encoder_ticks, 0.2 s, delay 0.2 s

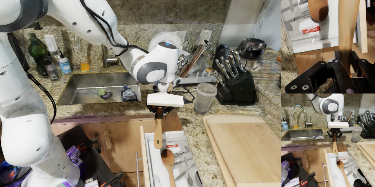R joints -8 -1 -4 -141 1 138 -58, 462 -93 239, -2 1 -100, -70 71 2, 25. Camera 53 -447 779, 51 61 -61, 77 -64 0
1961,2036,2006,449,2055,3621,1390,25

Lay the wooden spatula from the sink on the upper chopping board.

1917,2084,1954,518,2059,3616,1257,0
